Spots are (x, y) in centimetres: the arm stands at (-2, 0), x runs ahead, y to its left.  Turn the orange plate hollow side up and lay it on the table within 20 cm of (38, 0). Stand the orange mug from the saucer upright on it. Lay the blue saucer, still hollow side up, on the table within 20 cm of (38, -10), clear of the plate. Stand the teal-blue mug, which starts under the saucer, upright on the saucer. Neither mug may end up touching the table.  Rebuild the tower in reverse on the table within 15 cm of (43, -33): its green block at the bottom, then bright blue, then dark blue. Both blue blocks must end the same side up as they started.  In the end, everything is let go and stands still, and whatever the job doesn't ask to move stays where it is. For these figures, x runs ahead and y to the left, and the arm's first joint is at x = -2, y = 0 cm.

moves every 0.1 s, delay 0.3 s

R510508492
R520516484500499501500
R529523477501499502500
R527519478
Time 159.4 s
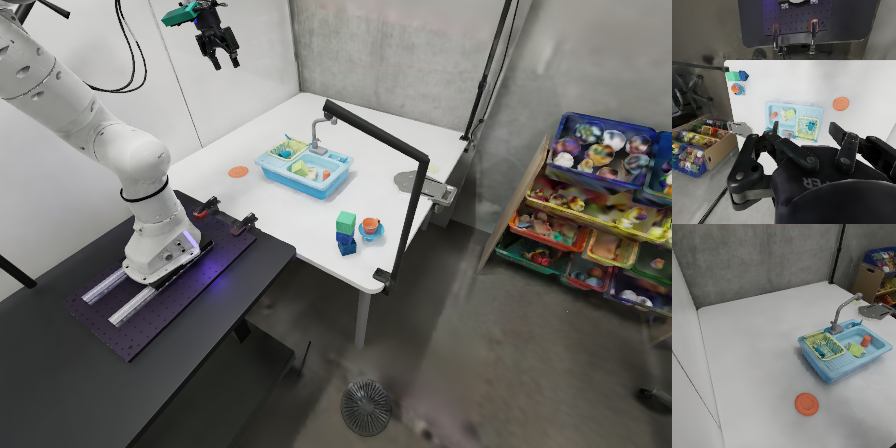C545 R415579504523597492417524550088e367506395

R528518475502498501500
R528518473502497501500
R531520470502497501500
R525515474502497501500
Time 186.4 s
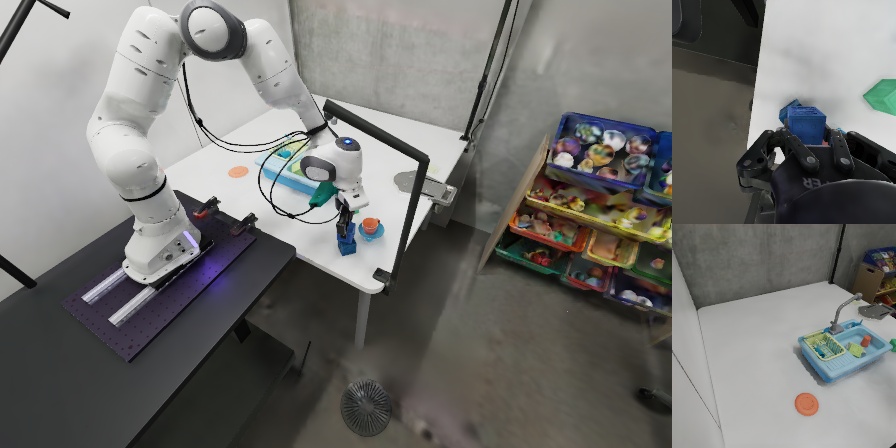C545 R509687431502600500533499595055e433536436

R498489534498481502490
R501497535498481502490
R504502537498480503490
R506503532498483503490
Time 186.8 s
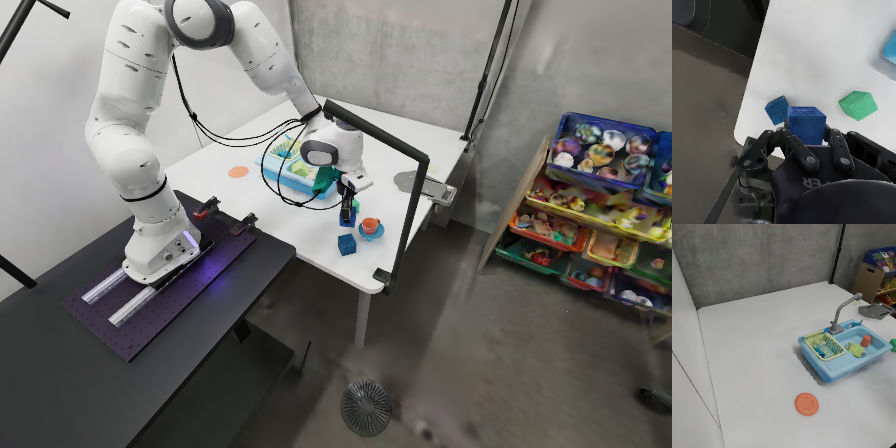C545 R510678441503600501515498599055e428531436

R508505536498482503490
R510507539498480502490
R510509533497482502490
R510511537497481502490
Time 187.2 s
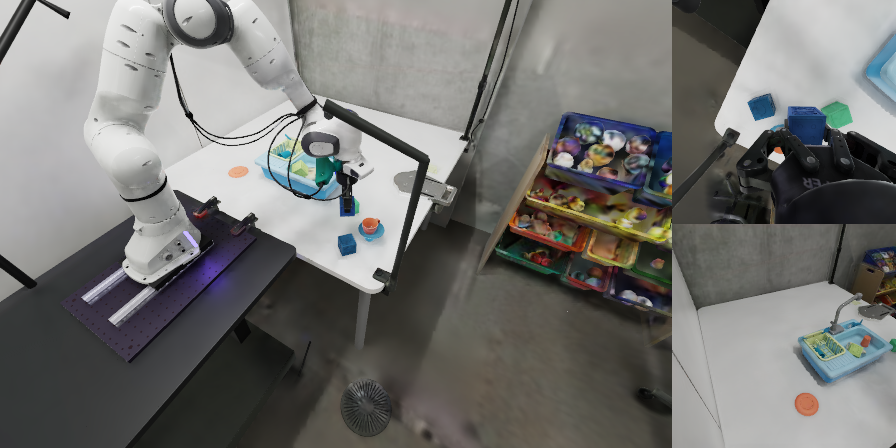C545 R510676452502600502497498600055e426531438

R510512539497480502490
R510512534497483502490
R510514535497482502490
R510516533496482502490
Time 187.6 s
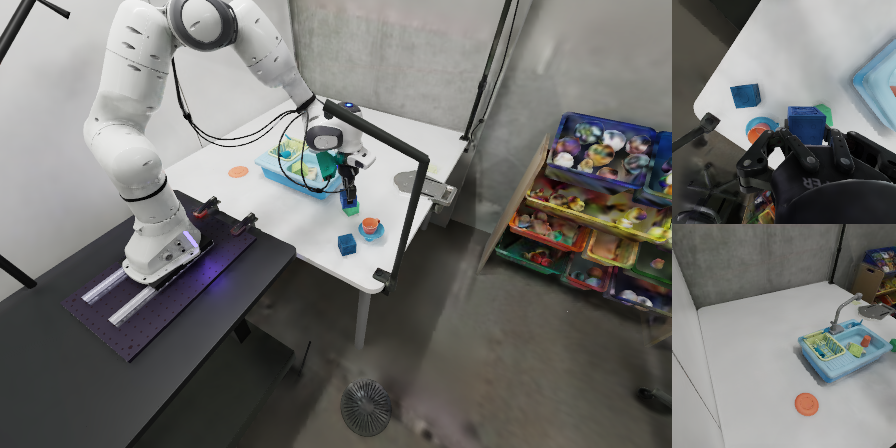C545 R511676463502600503479498598055e427533440

R510518531496483502490
R509516522497488502490
R508520515497491502490
R507523510497493502490
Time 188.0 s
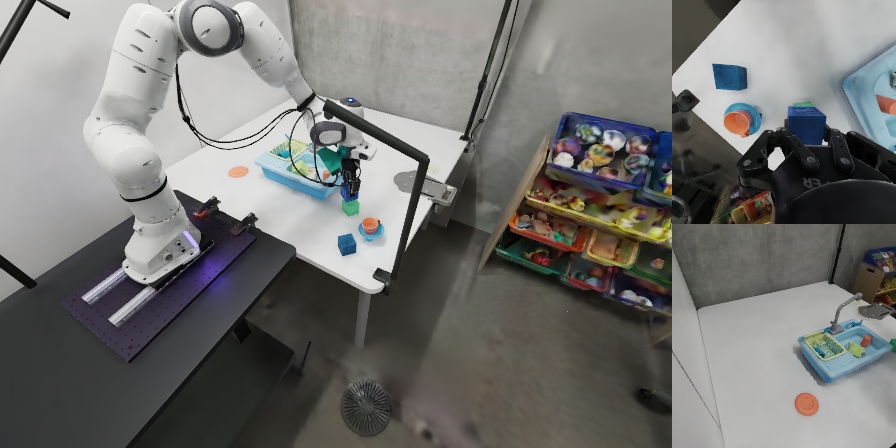C545 R513677474502600503462498593055e428536443

R506524508497494502490
R505523506497495502490
R505521504497496502490
R505520502497497501490
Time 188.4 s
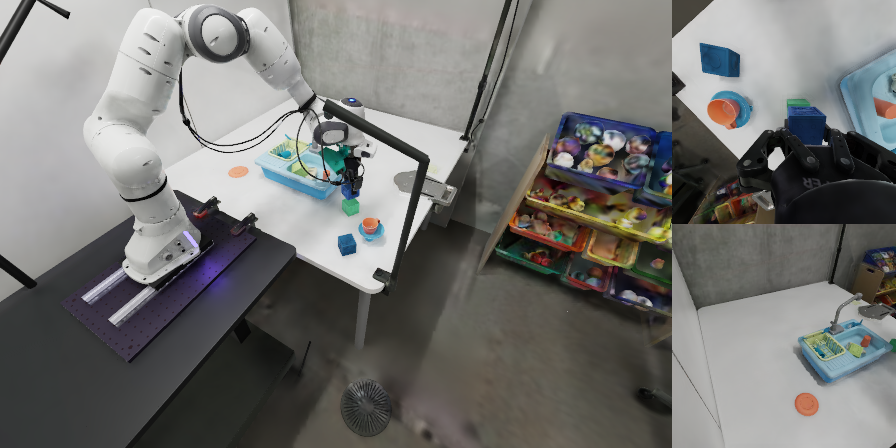C545 R514680479502600503454498589055e430540445

R505519500497498501490
R505519500498498501490
R506519500
R506517500
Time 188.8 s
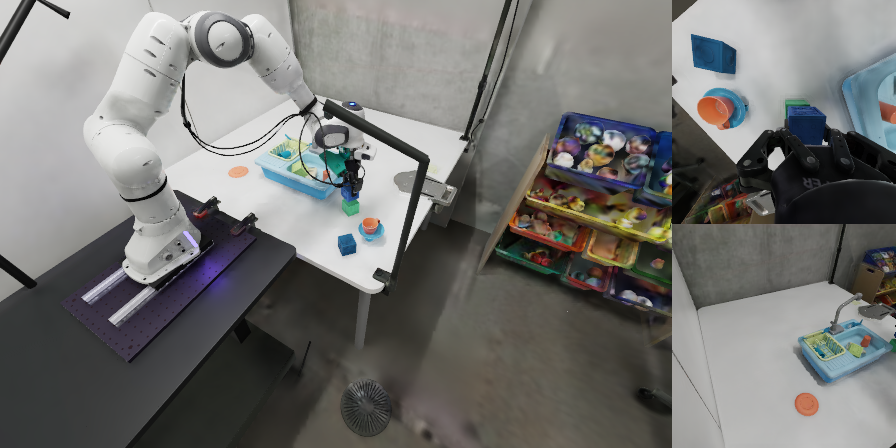C545 R514684480501600502452499588055e431543446

R507514500
R507512500
R506510501
R506510501
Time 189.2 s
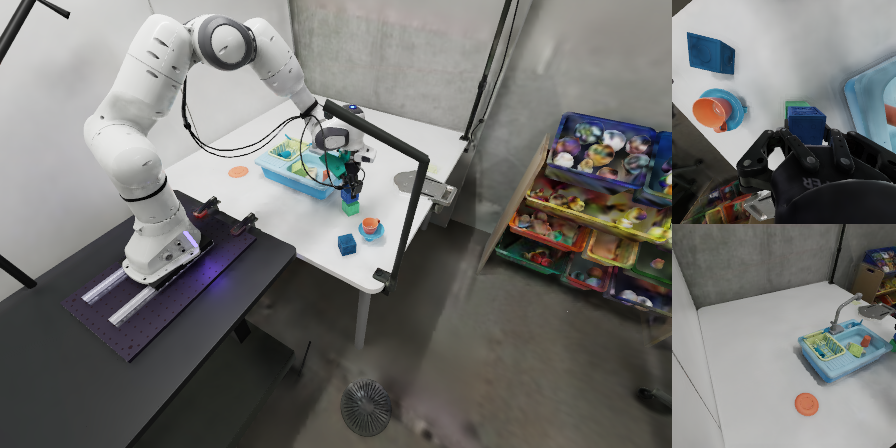C545 R514686480500600502452499587055e432544447

R505510501
R505510500
R504507500
R502504500
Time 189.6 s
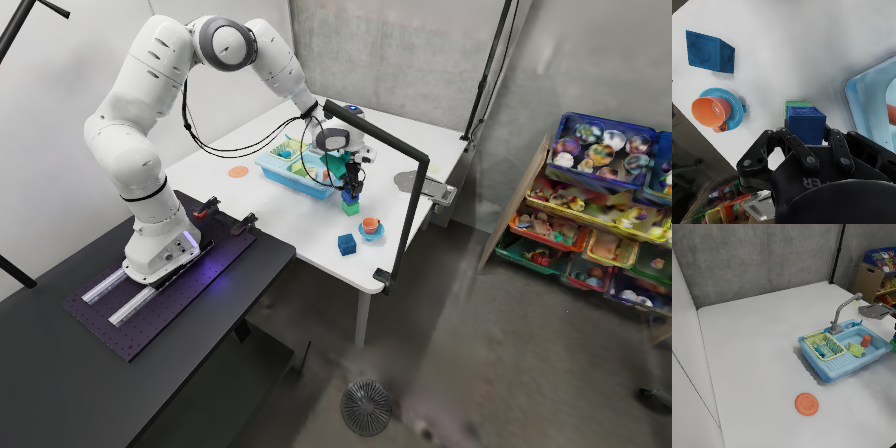C545 R514687480500600502451499587055e432545447

hold
hold
R499498500
R498498499
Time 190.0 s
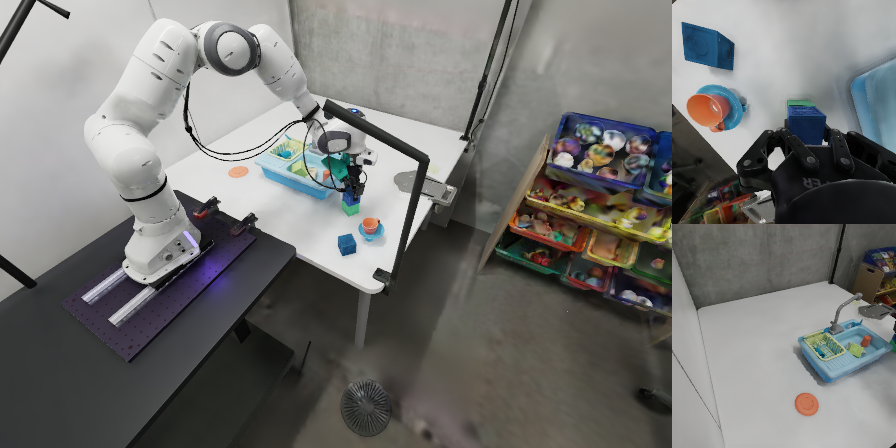C545 R515689480501600501450500587055e434548448

R498499499
R498499499
R497499499
R498499499
R498499499
R498498499
R499498500
